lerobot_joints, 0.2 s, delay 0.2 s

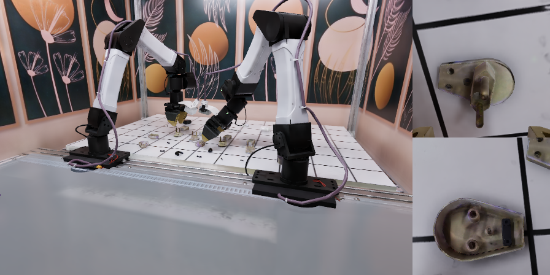R joints 41 102 53 -12 -29 -40, 245 4 43, 1 63 -78, 100 -3 -1, 75. L joints -20 111 81 -59 0 76, 339 183 63, 1 0 -100, -99 13 -1, 41. Camera -599 -283 295, 91 32 -28, 33 -94 0
{"right_j1.pos": 41.1, "right_j2.pos": 102.0, "right_j3.pos": 52.8, "right_j4.pos": -12.1, "right_j5.pos": -28.6, "right_j6.pos": -40.4, "right_grip.pos": 81, "left_j1.pos": -20.1, "left_j2.pos": 111.2, "left_j3.pos": 81.4, "left_j4.pos": -59.4, "left_j5.pos": -0.4, "left_j6.pos": 76.3, "left_grip.pos": 44}

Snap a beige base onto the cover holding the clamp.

{"right_j1.pos": 46.0, "right_j2.pos": 106.7, "right_j3.pos": 55.7, "right_j4.pos": -5.2, "right_j5.pos": -23.9, "right_j6.pos": -34.0, "right_grip.pos": 81, "left_j1.pos": -20.2, "left_j2.pos": 114.2, "left_j3.pos": 76.6, "left_j4.pos": -50.8, "left_j5.pos": -0.3, "left_j6.pos": 85.3, "left_grip.pos": 43}
